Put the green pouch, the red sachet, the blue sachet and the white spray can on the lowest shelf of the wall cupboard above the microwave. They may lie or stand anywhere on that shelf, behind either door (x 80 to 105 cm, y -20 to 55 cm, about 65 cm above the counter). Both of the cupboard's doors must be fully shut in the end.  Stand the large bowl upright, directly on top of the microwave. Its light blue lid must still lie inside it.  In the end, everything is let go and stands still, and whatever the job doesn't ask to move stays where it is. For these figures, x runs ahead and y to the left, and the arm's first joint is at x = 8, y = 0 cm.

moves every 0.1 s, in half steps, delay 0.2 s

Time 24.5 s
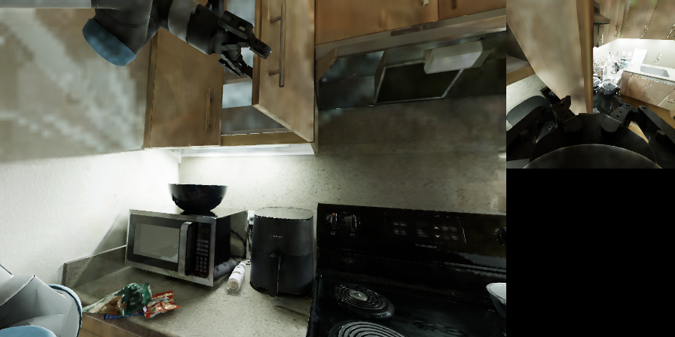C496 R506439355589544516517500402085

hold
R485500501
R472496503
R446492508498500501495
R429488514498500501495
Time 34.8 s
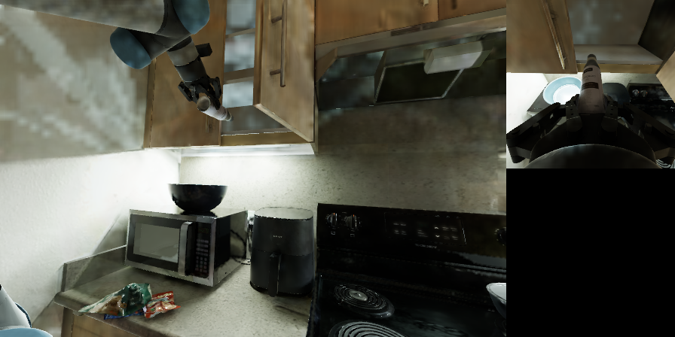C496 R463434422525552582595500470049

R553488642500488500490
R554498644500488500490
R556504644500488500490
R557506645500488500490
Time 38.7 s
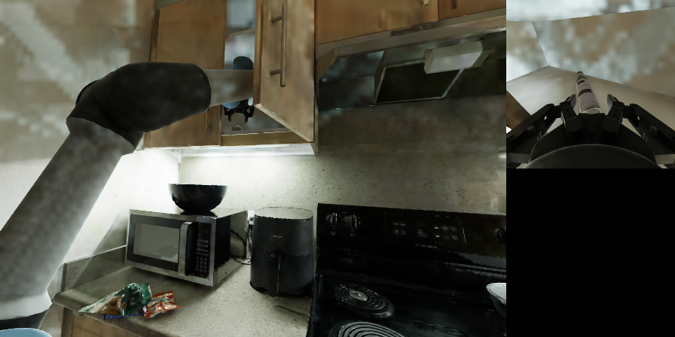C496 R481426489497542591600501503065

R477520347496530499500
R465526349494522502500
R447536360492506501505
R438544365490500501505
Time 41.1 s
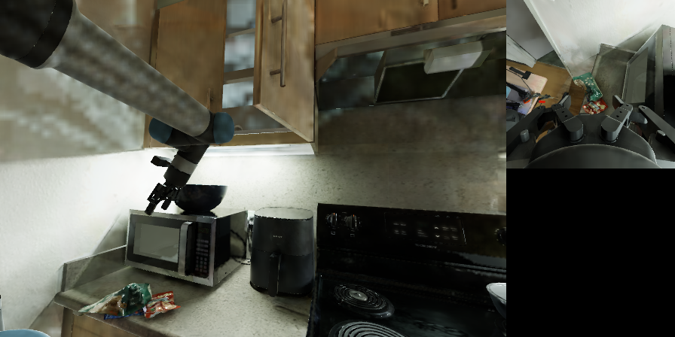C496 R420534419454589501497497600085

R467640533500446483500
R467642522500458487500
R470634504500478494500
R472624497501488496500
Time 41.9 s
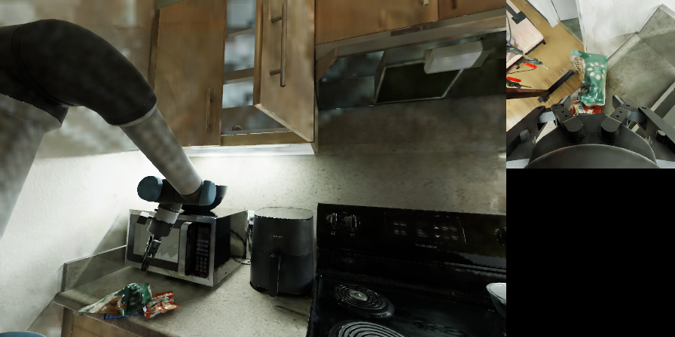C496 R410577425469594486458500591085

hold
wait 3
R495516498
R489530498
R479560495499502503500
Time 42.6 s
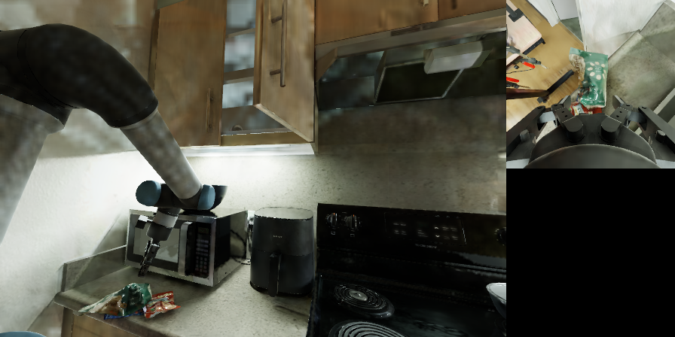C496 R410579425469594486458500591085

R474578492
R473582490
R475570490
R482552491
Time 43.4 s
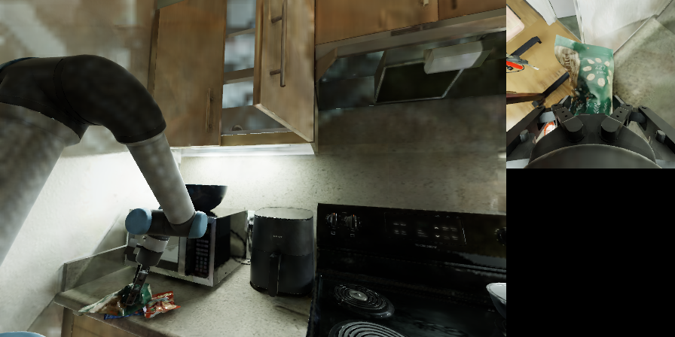C496 R403600423468594486458500591084

R499500498500500500460
R499500498500500500460
R499500498500500500460
hold
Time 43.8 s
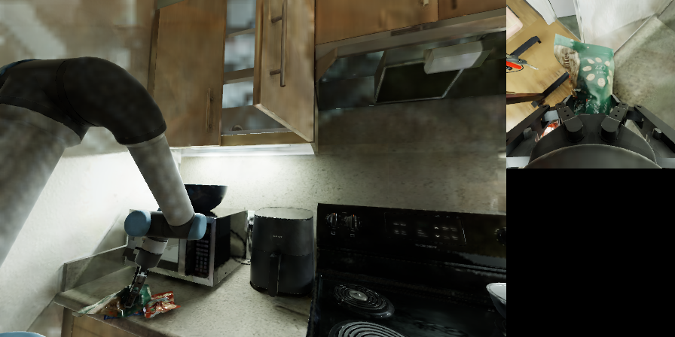C496 R403600423468594486458500591075

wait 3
R500486500
R500472500
R509442507
R518422515
R533408527
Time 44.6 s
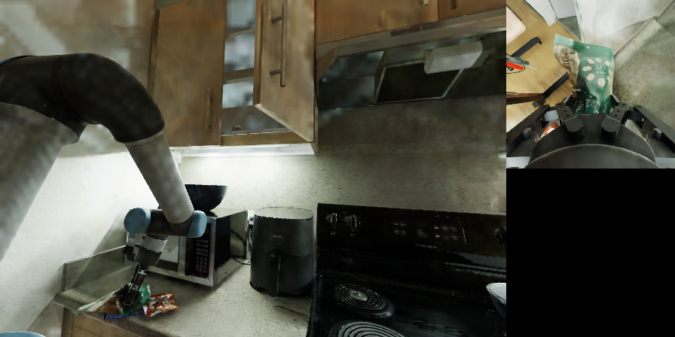C496 R403596422468594485458501591075

R541410534
R536430532
R527448524
R513474514
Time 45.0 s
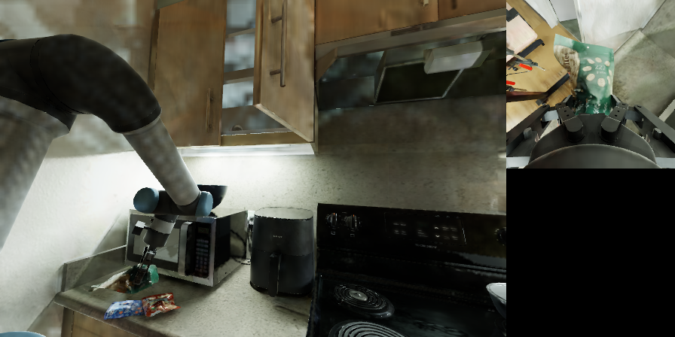C496 R409581426468594485458501591075

R510486509
R504494505
R504494505
R504496505
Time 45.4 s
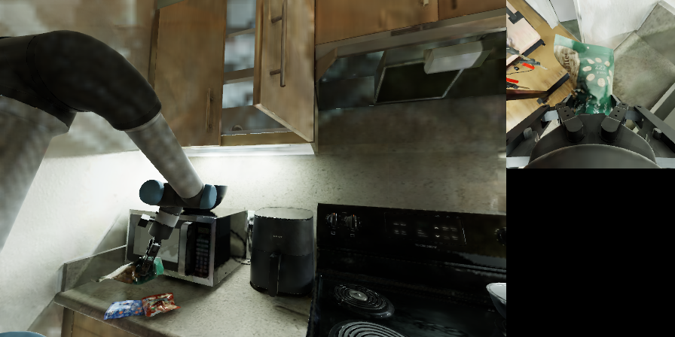C496 R410578428468594485458500591075

R504496505
R501496504
R501498504
hold
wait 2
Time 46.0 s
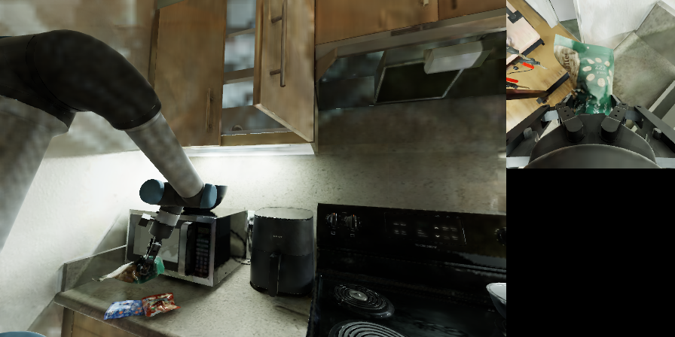C496 R410577428468594486458500591075

hold
R501484497500506500490
R504470494501510502490
R508432487499522504490
R511410482500530506490
R514378474499540509490
R516366473499542511490
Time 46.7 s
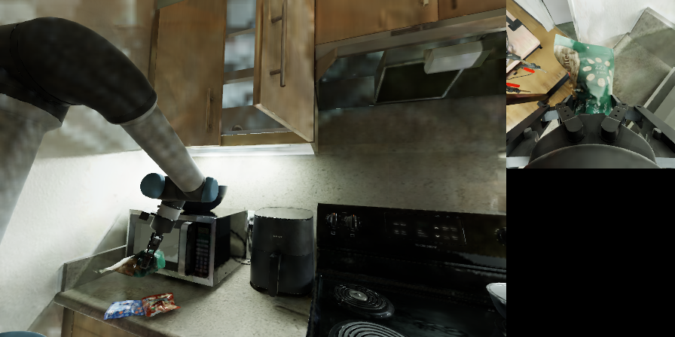C496 R412567426465593490470499595075

R517356471499546511490
R518356473501546510490
R520354472501548510490
R521354476501550510490
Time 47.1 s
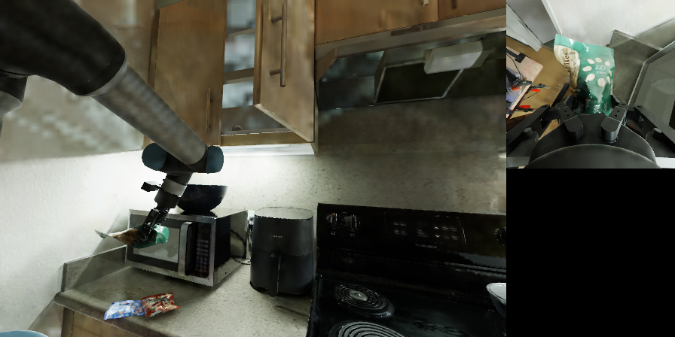C496 R415542421458591501497498600075

R526356478503554509490
R530356481505558509490
R537358485510562509490
R539358491510566509490
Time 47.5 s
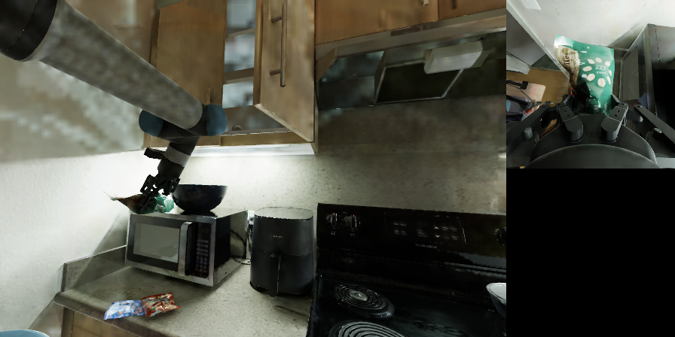C496 R420515417455588518531497595075

R545368495513568508490
R547374501513568508490
R550386504516568505490
R551390508516568505490
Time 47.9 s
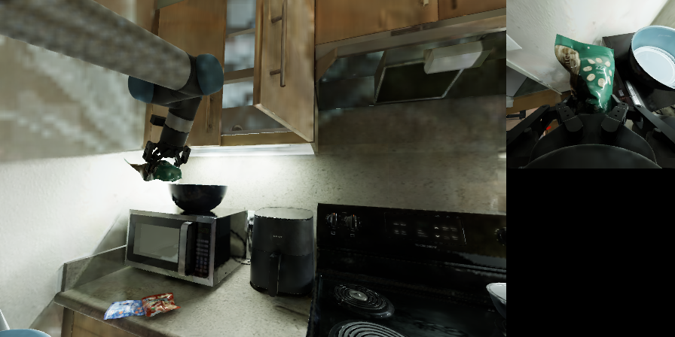C496 R428490416464583542568493573075

R554400509518568502490
R557402512518568504490
R557406512518568502490
R555406513518568502490
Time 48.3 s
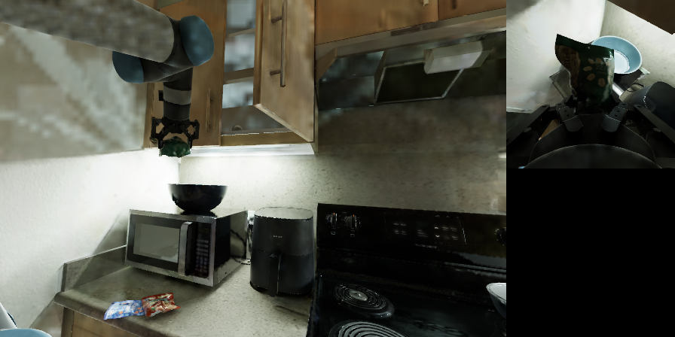C496 R438471418485577562593489536075

R555406511518566502490
R555406511518566504490
R555408511516568505490
R555410511516568503490
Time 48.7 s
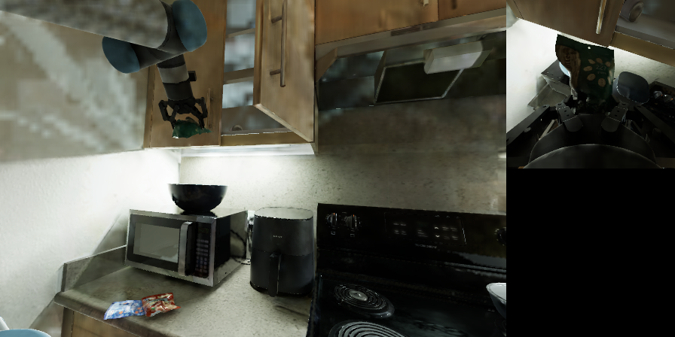C496 R448454420514569571599489492075

R557408512518568502490
R557408512518566502490
R570416526516564503490
R581424540516560503490
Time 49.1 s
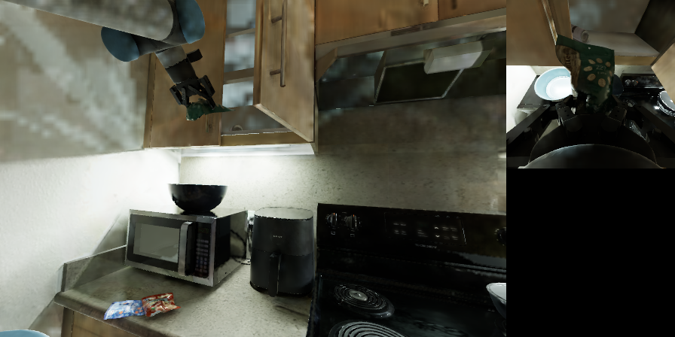C496 R459436422543562566586494449074

R601448565511544501490
R608470579507530502490
R615496594503512501490
R614506596
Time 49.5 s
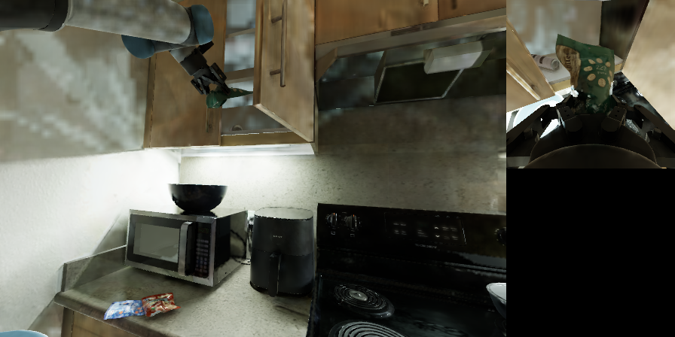C496 R476425432561557554567499426074

R614514598
R614514596
R612514599
R612514599
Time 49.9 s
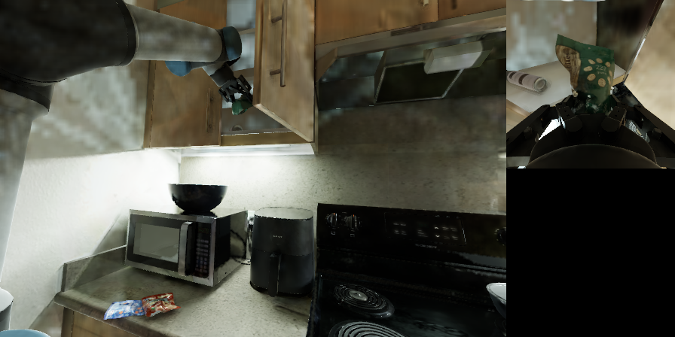C496 R497426449562557554565500424074

R612516599
R614520596
R600522586
R588524577
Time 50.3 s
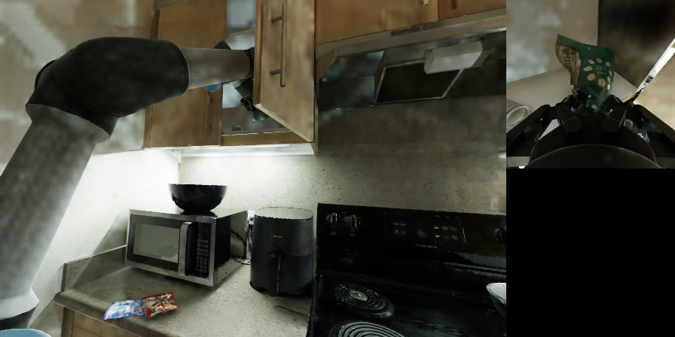C496 R518427467562557554565500424074

R558526552
R540530535
R515522514498500501514
R509514507498500501511
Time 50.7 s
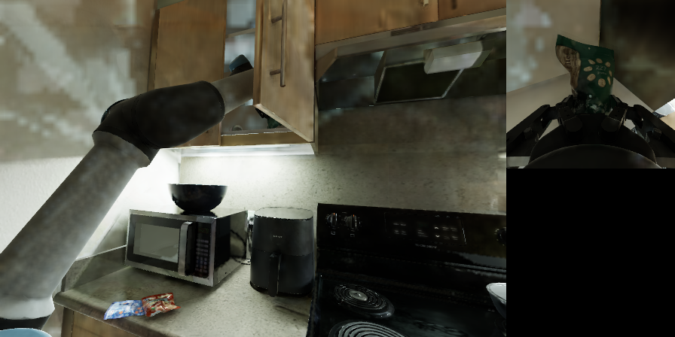C496 R530431477562557554565500424074

R501506502498500501511
R501506504498500501507
R501506504
R501506502
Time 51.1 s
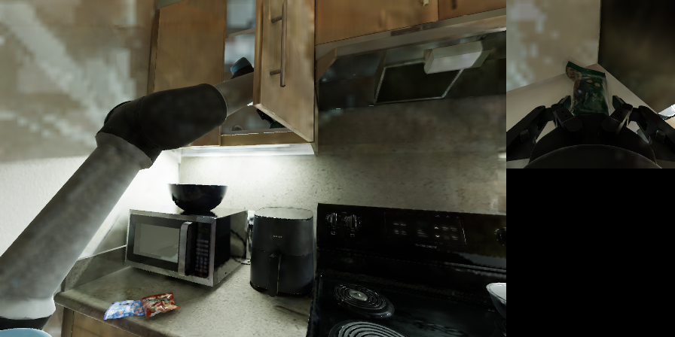C496 R531432478562557553565500424085

hold
hold
hold
hold
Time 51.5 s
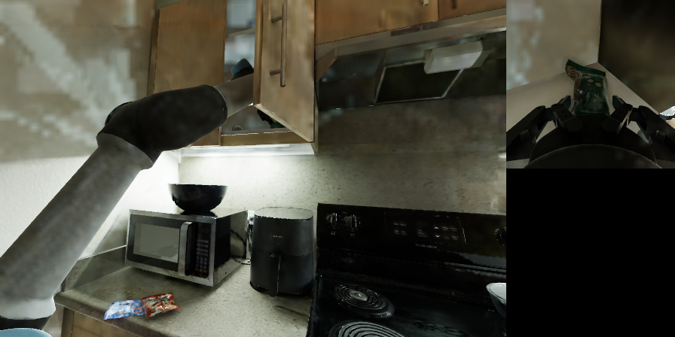C496 R531433478562558553565500424085

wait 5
R489496491
R476492481
R453484461
R437478448
R416480428
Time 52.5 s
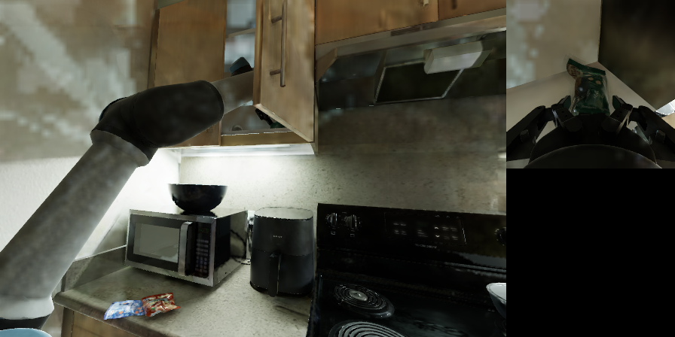C496 R527432475562558553565499424085

R406486418
R394494408
R390498407
R387510406
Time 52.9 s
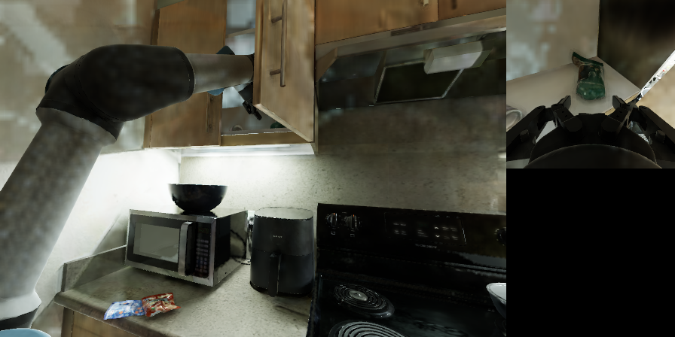C496 R511430461562558553565499424085

R390520407
R393542410501504502500
R395556416
R402578426501506502500
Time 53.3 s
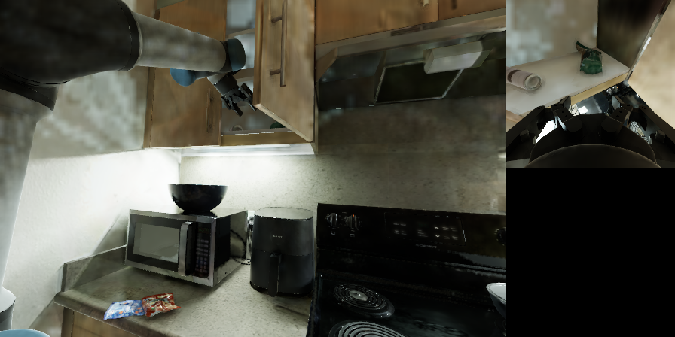C496 R490434444562558553565499424085

R409588432
R413598437499506503500
R413600437499506503500
R413602439499506503500
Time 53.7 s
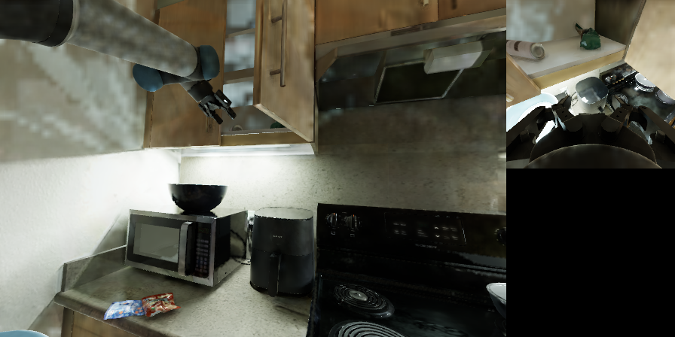C496 R472450431563559550563500422085

R413602439499506503500
R413602439499506503500
R413602439499506503500
R415604443499506503500
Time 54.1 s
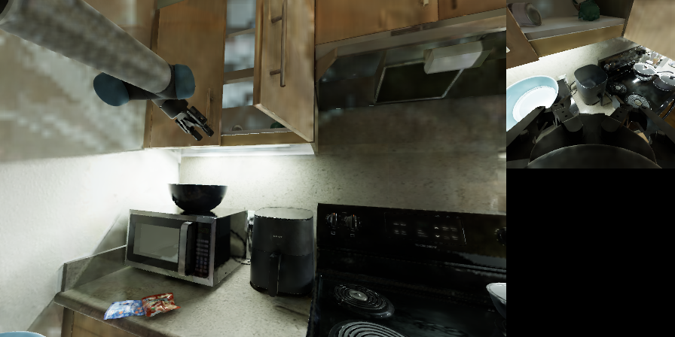C496 R456469419564561547559500419085

R413606445499506504500
R412610454498508505500
R410612459498508505500
R409614470498510505500
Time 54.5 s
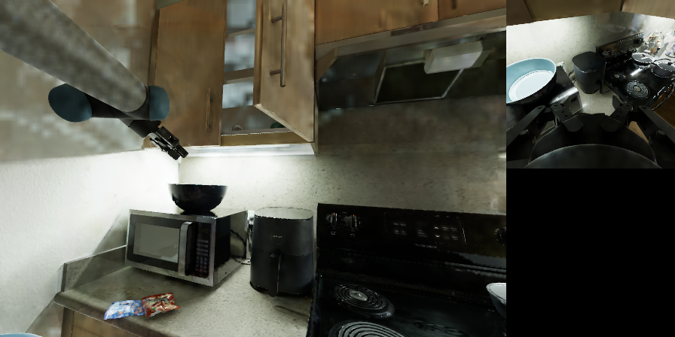C496 R440488409564563544556500417085

R411616476498510505500
R411618486496512506500
R411620493496512506500
R411622501496512508500
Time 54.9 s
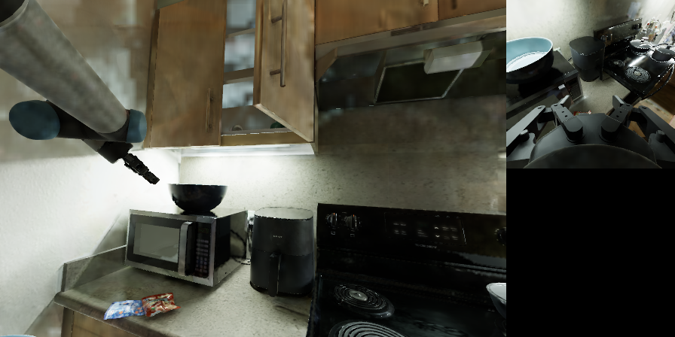C496 R424509404565566539551501414085

R412622507496514508500
R412622516494514508500
R414622519494516508500
R415622523496516508500
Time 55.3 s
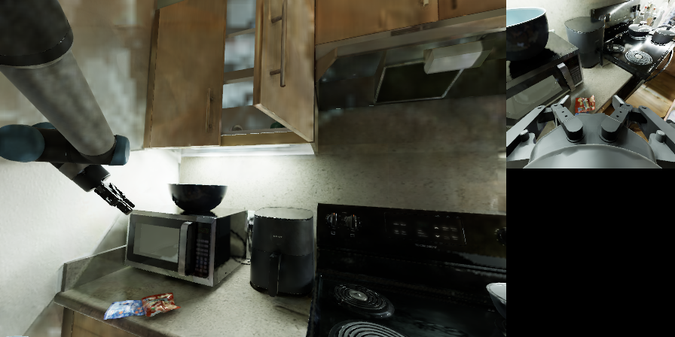C496 R407531405565570531543501410085

R414620526496516508500
R419622528496516508500
R423624529497514510500
R452634527496512508500
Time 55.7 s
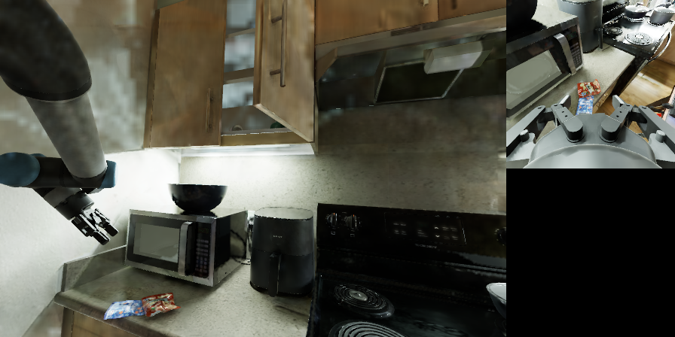C496 R392553410564573523534500406085

R476640527498510507500
R512630523499508503500
R530616519
R534582512
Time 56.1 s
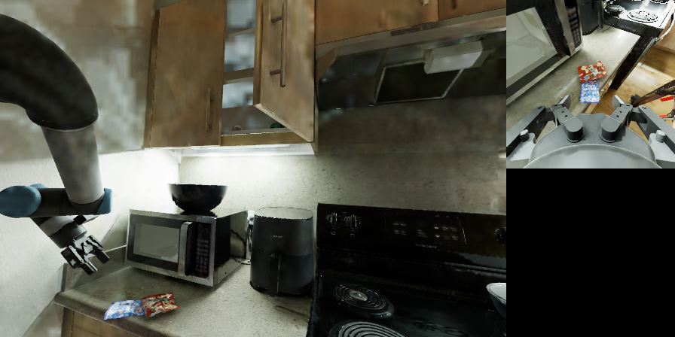C496 R386577415562576518527500404085

R526558508
R514528504
R509514501
R502504499
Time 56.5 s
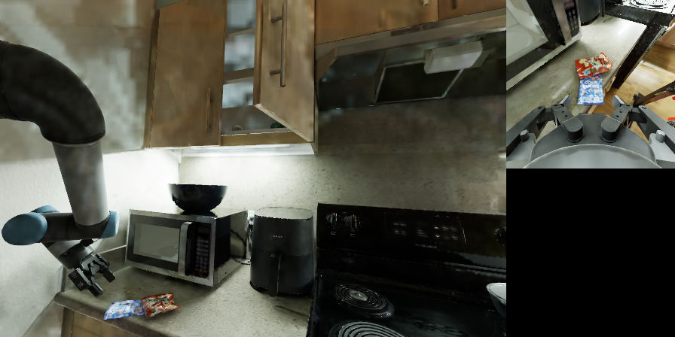C496 R391589416562576518527500404085

R502504499
R502504499
R502504499
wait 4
R512514504
R522526509
R546550518498498501500
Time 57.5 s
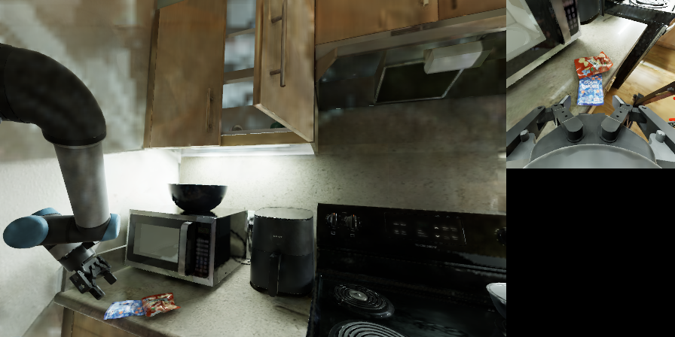C496 R391590416562576517527500404085

R563564523
R562562519
R545550514
R521532505
